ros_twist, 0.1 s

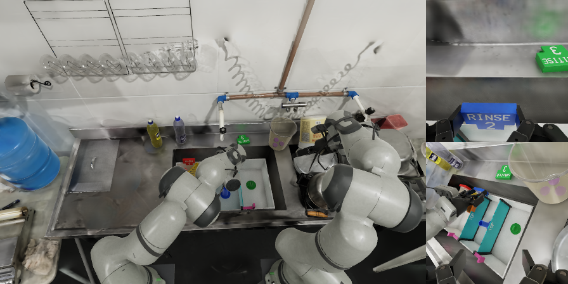R 497 -421 204, 19 60 -78, 41 -77 -49, 80. L 636 -88 -13, 81 2 -59, 2 -100 -2, 72. Camera -122 16 1250, 56 -3 -83, -5 -100 0

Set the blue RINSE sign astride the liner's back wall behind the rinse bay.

right_twist: {linear: {x: 0.000, y: 0.000, z: 0.000}, angular: {x: 0.00, y: 0.00, z: 0.00}}
right_gripper: {position: 0.081}
left_twist: {linear: {x: 0.026, y: -0.004, z: -0.006}, angular: {x: -0.09, y: -0.05, z: -0.01}}
left_gripper: {position: 0.032}
